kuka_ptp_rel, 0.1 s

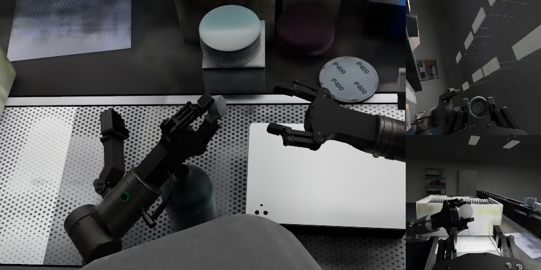R joints -8 25 13 -100 39 -4 68, 399 -178 316, 44 85 28, 87 -48 9, 58. L joints -11 10 24 -93 -122 43 -6, 429 -88 325, 34 -84 41, -4 42 90, 30. Camera 4 -4 948, 52 -8 -85, -29 -95 -9

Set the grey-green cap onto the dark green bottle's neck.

R: PTP_REL {A1 0.07, A2 1.14, A3 -1.65, A4 0.51, A5 1.79, A6 -1.58, A7 -1.10}
R: GRIP(57.3)
L: PTP_REL {A1 -0.01, A2 -0.35, A3 0.13, A4 0.17, A5 -0.14, A6 0.06, A7 -0.08}
L: GRIP(0.0)
